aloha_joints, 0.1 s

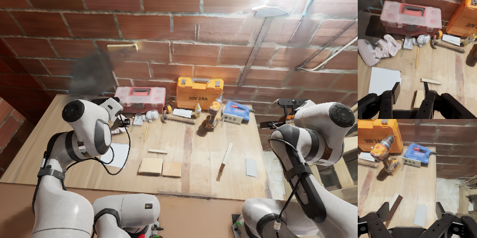R joints -5 -64 -6 -159 1 125 -10, 354 -331 387, 51 3 -86, 2 -100 -2, 89. L joints 5 -61 13 -159 2 127 7, 357 366 364, 49 -6 -87, 7 -99 10, 49. Camera -129 69 1047, 62 3 -79, 4 -100 -1
[0.079, -1.060, 0.228, -2.779, 0.040, 2.210, 0.126, 0.55, -0.083, -1.119, -0.108, -2.776, 0.014, 2.177, -0.176, 0.99]

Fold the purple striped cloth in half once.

[0.072, -0.817, 0.431, -2.722, 0.030, 2.375, 0.210, 0.47, -0.083, -1.119, -0.108, -2.776, 0.014, 2.177, -0.176, 0.99]
